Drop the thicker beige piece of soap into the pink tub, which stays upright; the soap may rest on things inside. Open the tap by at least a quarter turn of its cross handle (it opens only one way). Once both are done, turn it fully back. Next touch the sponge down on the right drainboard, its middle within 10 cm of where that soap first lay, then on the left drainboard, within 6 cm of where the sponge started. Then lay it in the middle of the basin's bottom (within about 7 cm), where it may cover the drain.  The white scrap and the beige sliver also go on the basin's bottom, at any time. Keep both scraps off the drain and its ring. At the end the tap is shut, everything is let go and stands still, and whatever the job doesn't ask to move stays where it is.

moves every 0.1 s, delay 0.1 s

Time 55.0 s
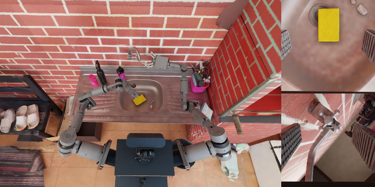C562 R506741459408514537479562424062e583753360 L490789406529593521557501418079e402741369

hold
hold
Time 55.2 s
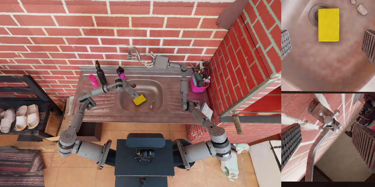C562 R506741459408514537479562424062e583753360 L490789406529593521557501418079e402741369

done
